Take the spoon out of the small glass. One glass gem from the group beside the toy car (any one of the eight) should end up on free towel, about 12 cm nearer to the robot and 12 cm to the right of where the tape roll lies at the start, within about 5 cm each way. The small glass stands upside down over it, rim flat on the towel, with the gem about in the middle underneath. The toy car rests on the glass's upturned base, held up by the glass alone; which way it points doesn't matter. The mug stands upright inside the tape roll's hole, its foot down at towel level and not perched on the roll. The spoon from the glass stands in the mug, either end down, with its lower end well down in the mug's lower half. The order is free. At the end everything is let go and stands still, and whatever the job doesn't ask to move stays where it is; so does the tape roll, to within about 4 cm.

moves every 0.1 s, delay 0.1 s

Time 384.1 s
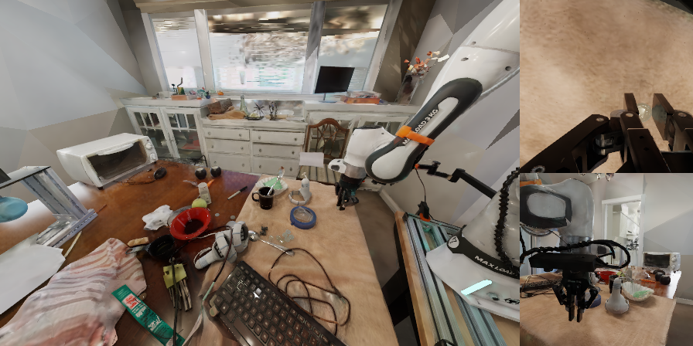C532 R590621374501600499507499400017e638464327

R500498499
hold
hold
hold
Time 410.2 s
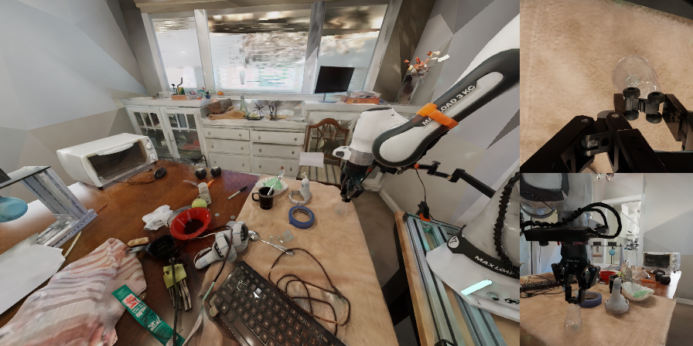C532 R590608374500600500495500400034e648462313

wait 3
R502501498
R502502497
R502504497
R502506497
R502505498
R502504498
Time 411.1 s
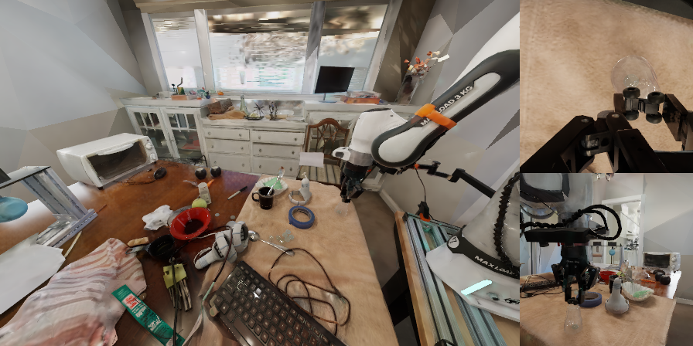C532 R590608374501600499495499400034e647462313

R501502499
hold
hold
hold
hold
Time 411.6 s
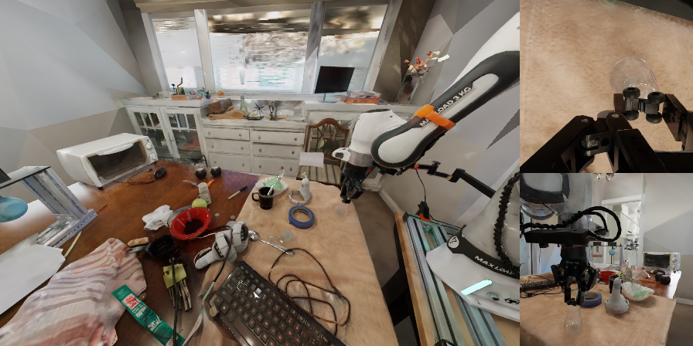C532 R590609374501600499495499400034e647462314

R501502499
R502502499501500500522
R502501499500500500522
R501500499500500500522
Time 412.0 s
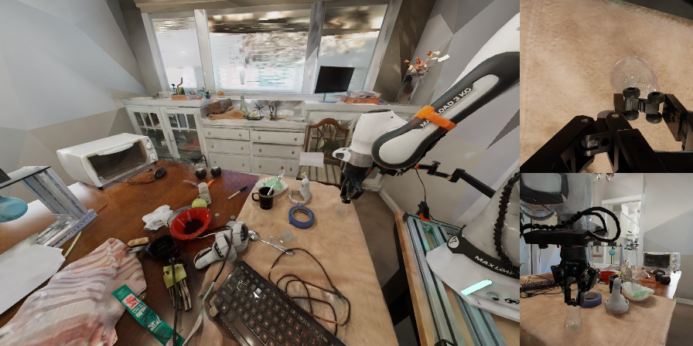C532 R590609374500600500495500400037e647462314

R500500500500500500516
R500499500500500500507
hold
hold
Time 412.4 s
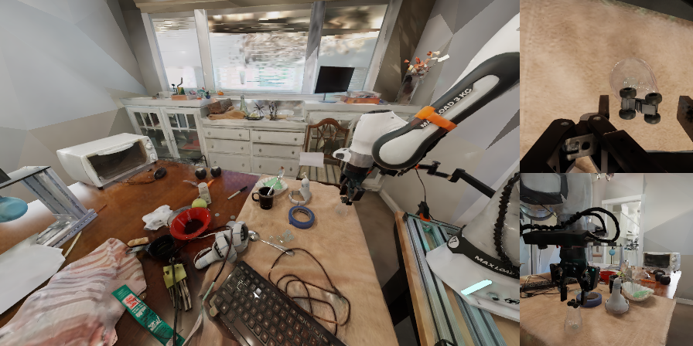C532 R590609373500600500495500400056e647462313

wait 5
R499487500
R497475500500501500500
R486468498500504500500
R476465496500507500500
R457467492499512500500
R443472489499516499500
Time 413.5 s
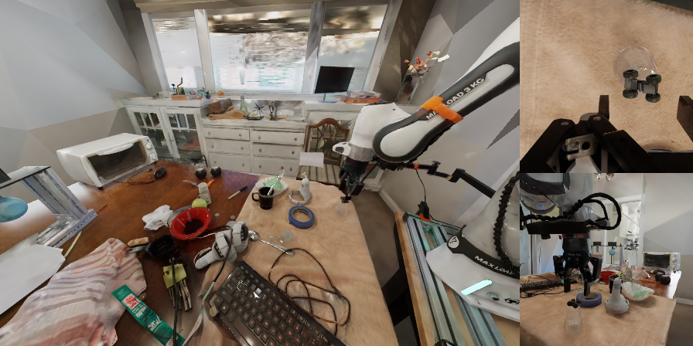C532 R587602375499600501492501400056e649462310

R430479487498519499500
R421484488497521498500
R416491490496522498500
R413495493495523498500
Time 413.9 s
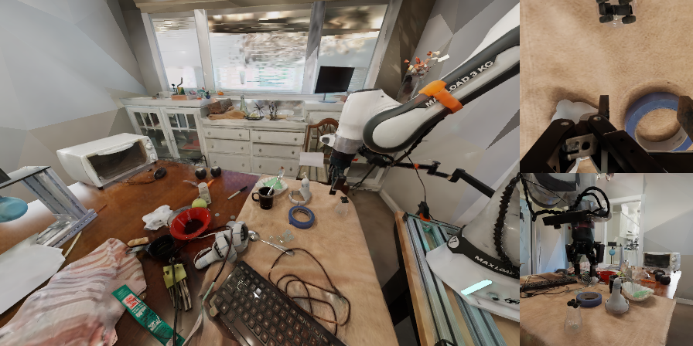C532 R568594372498600504475503403056e646462310

R413498499495522497500
R413499503496521496500
R413500508496519496474
R412501512497518496474
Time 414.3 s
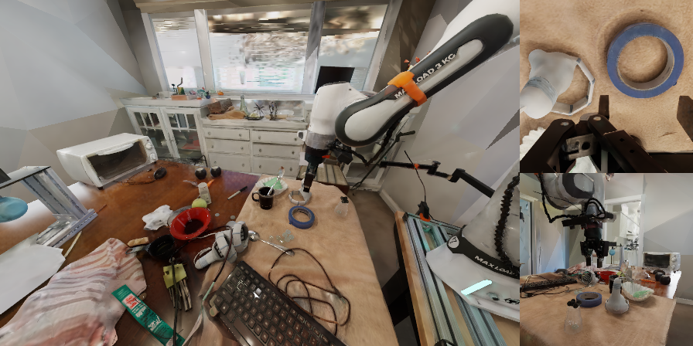C532 R544591371497600502456501410055e635464320

R412504516497517496477
R413506519497517496486
R419515519498515496495
R426523520498514496500
